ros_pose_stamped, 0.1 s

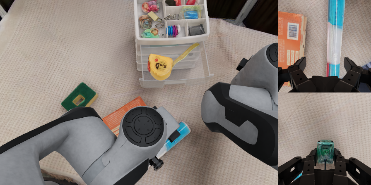R 395 -228 103, -1 0 -100, -33 -94 1, 31. L 219 -3 107, 1 0 -100, -60 -80 0, 79. Camera 131 -15 843, 33 7 -94, 22 -98 0
right_pose: {position: {x: 0.3954, y: -0.2277, z: 0.1031}, orientation: {x: 0.986, y: -0.168, z: -0.006, w: 0.002}}
right_gripper: {position: 0.0312}
left_pose: {position: {x: 0.2192, y: -0.0032, z: 0.1068}, orientation: {x: -0.948, y: 0.319, z: -0.003, w: 0.001}}
left_gripper: {position: 0.0794}

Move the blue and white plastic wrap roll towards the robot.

right_pose: {position: {x: 0.3959, y: -0.2248, z: 0.1509}, orientation: {x: 0.990, y: -0.138, z: -0.002, w: 0.002}}
right_gripper: {position: 0.0001}
left_pose: {position: {x: 0.2188, y: -0.0088, z: 0.1030}, orientation: {x: -0.948, y: 0.319, z: -0.002, w: 0.000}}
left_gripper: {position: 0.0793}
